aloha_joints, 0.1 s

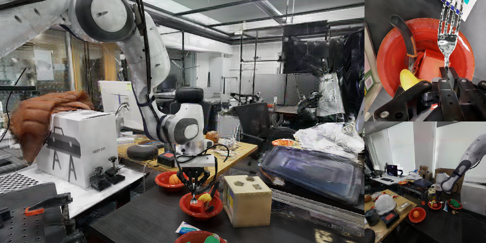R joints -4 54 8 -100 -17 155 -36, 641 56 109, 3 -2 -100, -78 63 -4, 8. Camera 160 -552 547, 56 80 -20, 82 -58 -1
[-0.068, 0.937, 0.145, -1.739, -0.304, 2.697, -0.623, 0.09]

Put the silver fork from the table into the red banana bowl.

[-0.072, 0.980, 0.170, -1.661, -0.282, 2.629, -0.641, 0.00]
